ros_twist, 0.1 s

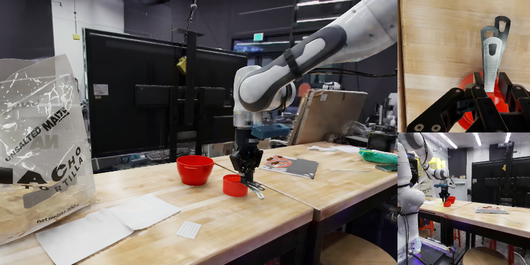R 452 60 64, -7 -2 -100, -1 100 -2, 26. Camera -7 616 330, 78 -60 -17, -60 -80 4

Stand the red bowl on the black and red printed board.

twist: {linear: {x: 0.005, y: 0.003, z: 0.032}, angular: {x: 0.00, y: 0.00, z: 0.00}}
gripper: {position: 0.026}
